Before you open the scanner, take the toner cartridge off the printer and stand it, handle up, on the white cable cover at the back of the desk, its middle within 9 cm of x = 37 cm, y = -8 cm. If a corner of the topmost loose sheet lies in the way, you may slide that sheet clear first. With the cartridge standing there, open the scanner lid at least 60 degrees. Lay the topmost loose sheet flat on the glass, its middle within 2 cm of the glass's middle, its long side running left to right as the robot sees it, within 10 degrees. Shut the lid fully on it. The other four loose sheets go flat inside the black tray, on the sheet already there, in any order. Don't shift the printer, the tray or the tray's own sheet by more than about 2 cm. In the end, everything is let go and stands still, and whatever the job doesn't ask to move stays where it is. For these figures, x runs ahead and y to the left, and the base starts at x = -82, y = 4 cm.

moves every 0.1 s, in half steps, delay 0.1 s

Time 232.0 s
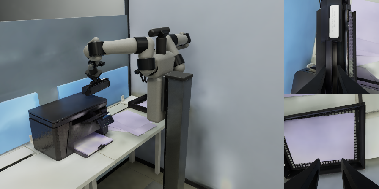C520 R506653738493600494432499574031e576560696 L421628666507586551588519456016e444555563

L538482635507510502490
L537490628507510502490
L532512614507510502490
L529532604506508501490
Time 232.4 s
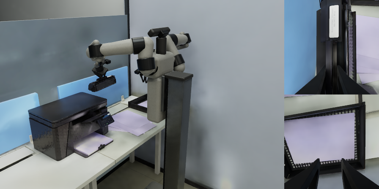C520 R506653738493600494432499574031e576560696 L429631689509585551585520451016e440561582

L525560589504506499490
L522572581506506501490
L524576580508506501490
L524578580508506501490
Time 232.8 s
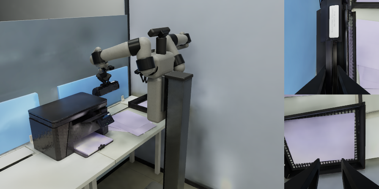C520 R506653738493600494432499574031e576560696 L432647703511586550583520448016e442573598

L521576570507506500490
L519572561506504498490
L514566547506504498490
L509564538506502498490
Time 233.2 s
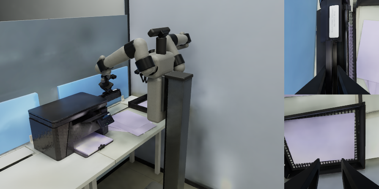C520 R506653738493600494432499574031e576560696 L434667712511586550581521446016e447586610

L506564528506502498490
L504562525508502497490
L505554524506502495490
L507548522505500496490
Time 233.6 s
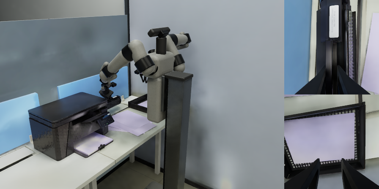C520 R506653738493600494432499574031e576560696 L432684714511585551581522446016e453596617

L513526523
L519508525506502495490
L518488527508504497490
L513480523506502498490
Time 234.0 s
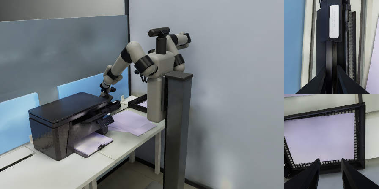C520 R506653738493600494432499574031e576560696 L432693714511586551582521446016e458600622

L507480520
L505480519
L506480518
L508480517
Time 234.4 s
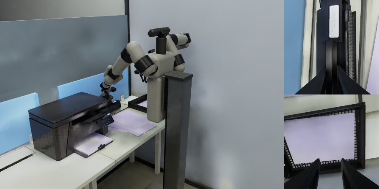C520 R506653738493600494432499574031e576560696 L432692715511585551582521446016e459600623

L505482514
L503484513
L499486508
L499490506
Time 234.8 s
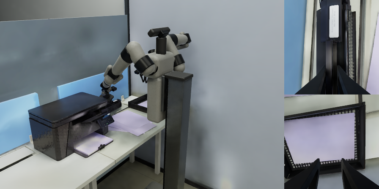C520 R506653738493600494432499574031e576560696 L433691716512584552581522446016e459600623

L498496501
hold
hold
L500504500
L500510500
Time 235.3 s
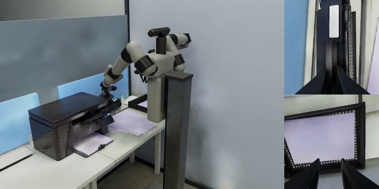C520 R506653738493600494432499574031e576560696 L433690717512584553581522446016e459600623

L502520496
L507530492
L507526492
L508520494
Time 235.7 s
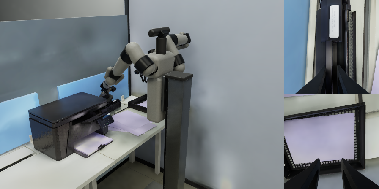C520 R506653738493600494432499574031e576560696 L432693717511584553581523446016e459602624

L509510498
L507500502
L507498502500500500514
L507498502500500500509
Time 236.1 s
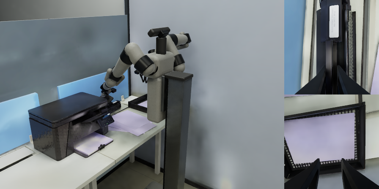C520 R506653738493600494432499574031e576560696 L432695717512584553581522446016e460603624

L501498502500500500508
L495504494
L493512485
L496512485
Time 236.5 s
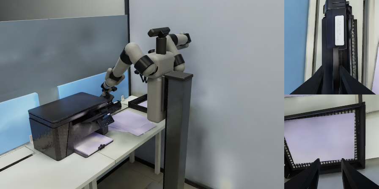C520 R506653738493600494432499574031e576560696 L434692719512583554581523446023e460603624

L497510490497500500514
L498508491497500500514
L500504493499498498509
L505502496
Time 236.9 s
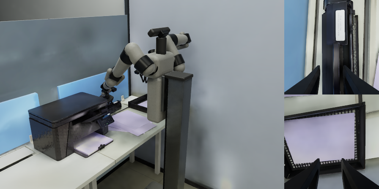C520 R506653738493600494432499574031e576560696 L433693718512584554581523446034e460603624

hold
L497498500
L497496500
L498496501
